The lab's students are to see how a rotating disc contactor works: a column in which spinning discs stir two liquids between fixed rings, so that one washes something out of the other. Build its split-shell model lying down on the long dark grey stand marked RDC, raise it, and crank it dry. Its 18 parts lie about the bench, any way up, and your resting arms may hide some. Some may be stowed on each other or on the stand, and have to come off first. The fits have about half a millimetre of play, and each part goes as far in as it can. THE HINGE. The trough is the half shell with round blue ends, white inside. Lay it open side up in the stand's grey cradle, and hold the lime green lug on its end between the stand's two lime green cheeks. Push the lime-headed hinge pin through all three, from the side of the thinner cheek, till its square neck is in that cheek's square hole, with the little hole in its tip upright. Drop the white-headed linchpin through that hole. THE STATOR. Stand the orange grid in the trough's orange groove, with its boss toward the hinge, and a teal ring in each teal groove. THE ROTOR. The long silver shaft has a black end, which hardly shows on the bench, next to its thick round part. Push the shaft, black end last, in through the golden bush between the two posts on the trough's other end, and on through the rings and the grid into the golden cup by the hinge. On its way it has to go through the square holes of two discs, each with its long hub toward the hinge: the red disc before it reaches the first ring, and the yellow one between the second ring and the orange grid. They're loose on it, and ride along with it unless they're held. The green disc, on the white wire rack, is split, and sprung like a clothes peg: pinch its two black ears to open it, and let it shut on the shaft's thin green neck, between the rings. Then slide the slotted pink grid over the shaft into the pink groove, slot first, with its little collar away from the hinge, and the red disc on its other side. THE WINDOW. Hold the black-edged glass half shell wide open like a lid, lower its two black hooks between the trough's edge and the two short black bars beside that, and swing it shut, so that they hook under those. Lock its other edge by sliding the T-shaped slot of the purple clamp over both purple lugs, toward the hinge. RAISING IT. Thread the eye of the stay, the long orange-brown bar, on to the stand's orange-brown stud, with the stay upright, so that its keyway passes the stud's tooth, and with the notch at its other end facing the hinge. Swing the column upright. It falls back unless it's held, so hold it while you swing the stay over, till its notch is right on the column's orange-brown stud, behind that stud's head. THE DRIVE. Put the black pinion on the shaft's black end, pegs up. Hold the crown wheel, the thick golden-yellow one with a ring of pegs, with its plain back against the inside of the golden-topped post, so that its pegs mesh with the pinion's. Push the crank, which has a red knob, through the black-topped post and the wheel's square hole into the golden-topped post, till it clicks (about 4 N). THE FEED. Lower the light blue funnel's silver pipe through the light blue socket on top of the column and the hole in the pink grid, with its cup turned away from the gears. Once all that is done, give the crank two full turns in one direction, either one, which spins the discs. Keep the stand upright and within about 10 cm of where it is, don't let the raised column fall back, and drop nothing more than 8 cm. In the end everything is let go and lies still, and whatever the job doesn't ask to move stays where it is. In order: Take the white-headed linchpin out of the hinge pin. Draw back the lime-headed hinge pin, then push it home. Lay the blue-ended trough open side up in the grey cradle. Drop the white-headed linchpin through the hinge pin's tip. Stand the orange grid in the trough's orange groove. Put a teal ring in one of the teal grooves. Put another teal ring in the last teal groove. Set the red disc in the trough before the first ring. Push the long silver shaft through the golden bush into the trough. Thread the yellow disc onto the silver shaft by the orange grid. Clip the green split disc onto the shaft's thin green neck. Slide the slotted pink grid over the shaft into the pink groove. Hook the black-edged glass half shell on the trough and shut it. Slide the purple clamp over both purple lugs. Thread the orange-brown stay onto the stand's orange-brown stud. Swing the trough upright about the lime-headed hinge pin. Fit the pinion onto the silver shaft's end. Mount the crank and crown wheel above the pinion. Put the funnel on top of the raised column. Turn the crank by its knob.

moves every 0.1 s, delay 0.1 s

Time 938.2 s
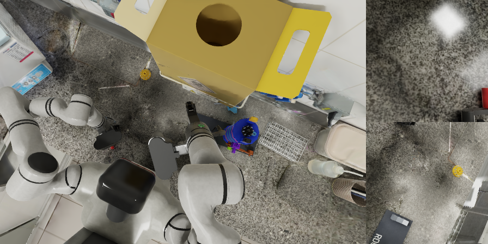C583 R504653275492589545485454588042e512568186 L423733261498598479410489457027e372658281

R484517508501508506500
R485518509501509506500
R480522512501511509500
R485519510500509507500e495501516
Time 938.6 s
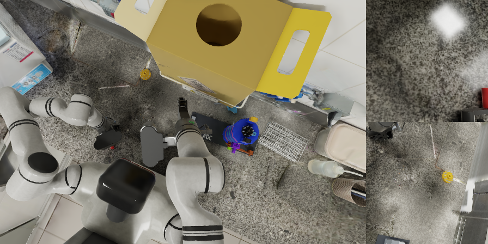C583 R496661280489587549504452587042e508568190 L423733261498598479410489457027e372658281

R487520510499509507500
R483525513500510509500
R486523510500509508500
R487523510499509508500
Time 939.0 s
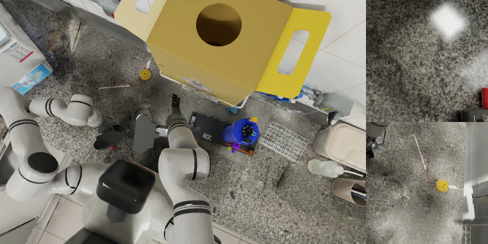C583 R490669285485585551522453586042e505569198 L423733261498598479410489457027e372658281

R484526513499510509500
R487526511498509508500
R488526511498509508500
R486527514499510510500
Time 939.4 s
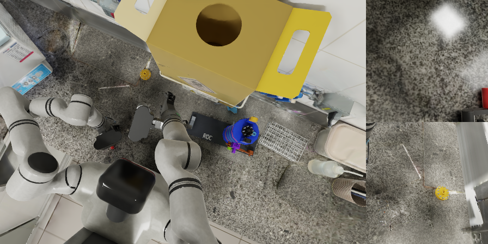C583 R483679290481583552538458582042e505572209 L423733261498598479410489457027e372658281

R488526512499509509500
R490527512499510508500
R488529515500511508500
R490529513500510508500
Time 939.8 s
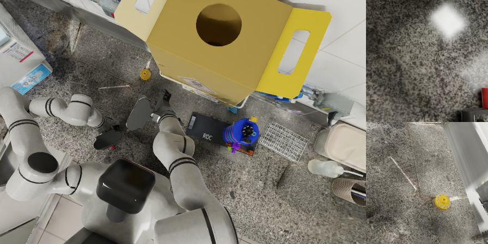C583 R477689296478581554554464576042e508578221 L423733261498598479410489457027e372658281

R490530513499510508500
R490531515499510509500
R490530513500509508500
R491531513500509508500
